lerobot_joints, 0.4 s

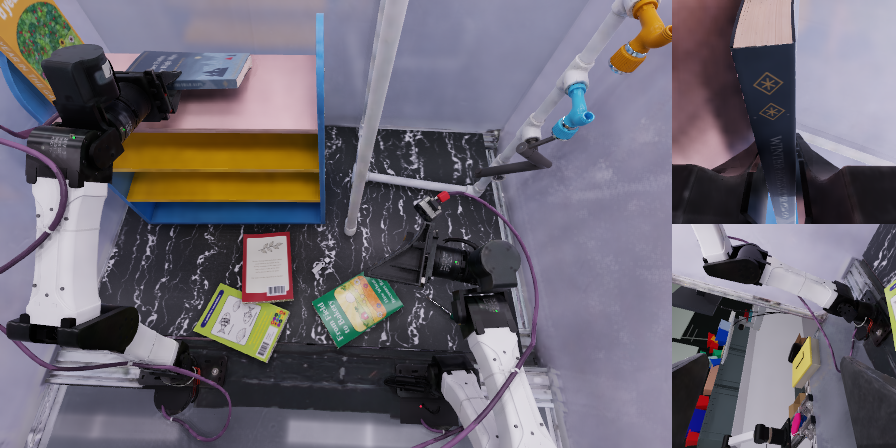R joints 6 49 39 20 -75 82, 164 -112 336, 16 99 3, 30 -2 -95, 96. L joints -4 95 125 -51 -6 -94, 456 259 460, 93 4 -37, 37 4 93, 17. Camera -28 -41 903, 44 0 -90, 4 -100 2
{"right_j1.pos": 6.0, "right_j2.pos": 48.9, "right_j3.pos": 38.5, "right_j4.pos": 19.7, "right_j5.pos": -74.9, "right_j6.pos": 82.0, "right_grip.pos": 97, "left_j1.pos": -3.8, "left_j2.pos": 95.2, "left_j3.pos": 124.7, "left_j4.pos": -51.4, "left_j5.pos": -6.2, "left_j6.pos": -93.5, "left_grip.pos": 17}

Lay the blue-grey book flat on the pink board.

{"right_j1.pos": 6.0, "right_j2.pos": 48.9, "right_j3.pos": 38.5, "right_j4.pos": 19.7, "right_j5.pos": -74.9, "right_j6.pos": 82.0, "right_grip.pos": 97, "left_j1.pos": -3.9, "left_j2.pos": 94.9, "left_j3.pos": 124.0, "left_j4.pos": -51.9, "left_j5.pos": -6.1, "left_j6.pos": -92.9, "left_grip.pos": 0}
